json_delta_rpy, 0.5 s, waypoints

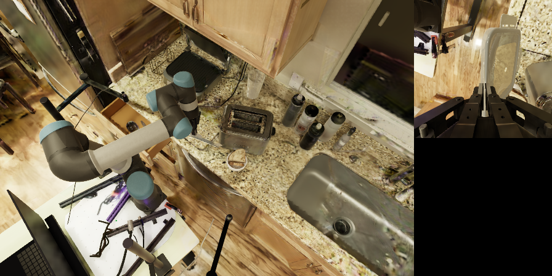R 325 -45 301, -13 -26 -96, 96 22 -19, 3. Camera -110 -497 1435, 35 30 -89, 65 -76 0

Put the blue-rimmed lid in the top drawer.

{"arm": {"position": {"x": -55.4, "y": 204.7, "z": -58.1}, "rotation": {"roll": 15.6, "pitch": -4.5, "yaw": 20.3}, "grip": 0.00}}
